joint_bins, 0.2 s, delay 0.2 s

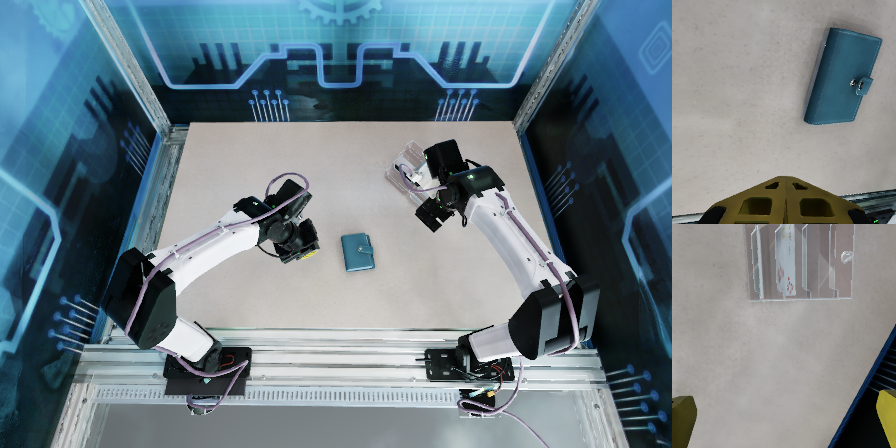R joints 19 83 75 -59 20 -28, 330 -254 202, 46 -20 -86, 56 -69 46, 93. L joints -38 87 63 -45 15 -62, 241 64 121, 11 -40 -91, 34 -85 41, 0. Camera -159 -6 953, 50 1 -87, 1 -100 -1

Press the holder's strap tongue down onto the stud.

128 128 128 128 128 128 255 119 155 156 118 122 121 0
